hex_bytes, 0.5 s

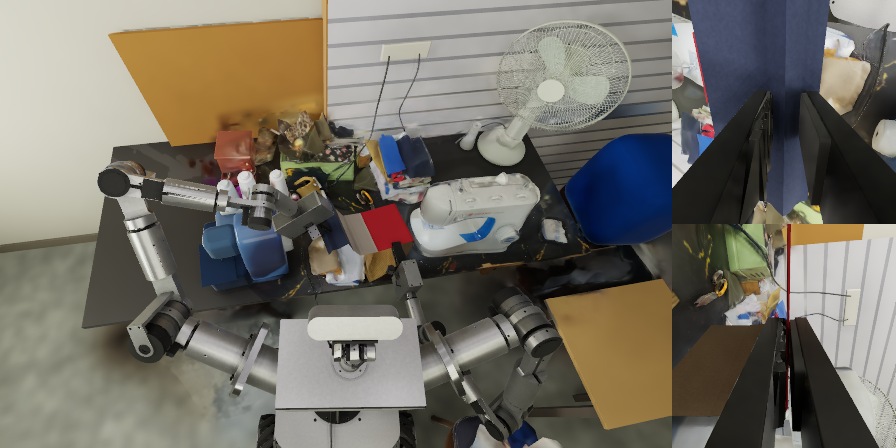R 224 1060 490, -18 1 98, 6 -100 2, 3. L -15 917 479, 44 89 16, -83 46 -31, 16. Camera 1233, 2 88 48, 100 -2 0

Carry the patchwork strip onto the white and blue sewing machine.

72279B6E07E371077EFC186D86B9427F585C8C2FFF
